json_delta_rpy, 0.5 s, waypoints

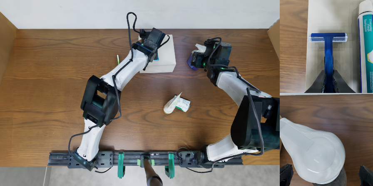R 490 -283 126, 76 -2 -65, -3 -100 0, 75. L 516 -2 121, 61 2 -79, 3 -100 0, 10. Camera 62 31 792, 32 0 -95, 0 -100 0

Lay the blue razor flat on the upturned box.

{"right": {"position": {"x": 14.9, "y": 3.6, "z": -5.1}, "rotation": {"roll": -0.3, "pitch": -0.3, "yaw": 0.5}}, "left": {"position": {"x": 3.3, "y": 1.5, "z": -8.0}, "rotation": {"roll": 0.0, "pitch": 0.0, "yaw": 0.3}, "grip": 0.00}}
